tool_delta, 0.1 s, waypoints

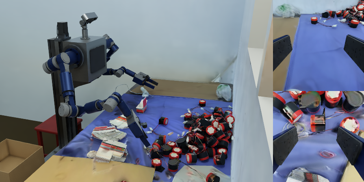R 51 756 1295, 50 86 9, 13 3 -99, 66. L 149 733 2142, 87 36 -34, -36 0 -93, 86. Camera 868, 0 34 94, 100 0 0

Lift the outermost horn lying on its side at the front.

R499499511500501500500 L500500500500500500500
